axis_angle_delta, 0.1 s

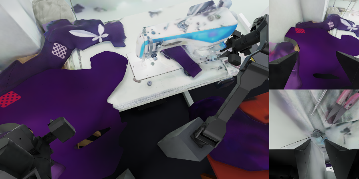R 237 -630 35, 32 21 -92, -65 75 -6, 31. L 351 229 277, 77 -1 -63, -1 -100 0, 86. Camera 135 42 755, 29 -23 -93, -62 -79 0

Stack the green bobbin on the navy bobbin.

right position: 0.0 -0.2 -0.3; rotation: 0.74 -0.67 0.06 1.0
left position: 0.0 0.0 0.0; rotation: 0.16 -0.20 -0.97 0.1
